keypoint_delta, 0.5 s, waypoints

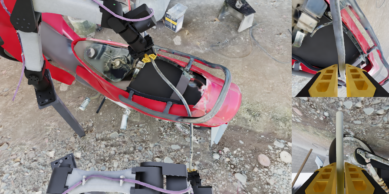R 212 921 162, 32 71 63, -94 29 16, 10. L 20 552 537, 50 86 9, 84 -51 17, 10. Camera 1292, 0 85 53, 100 0 0

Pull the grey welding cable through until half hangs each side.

R508566507518472512541475506 L560506442522482490543476502
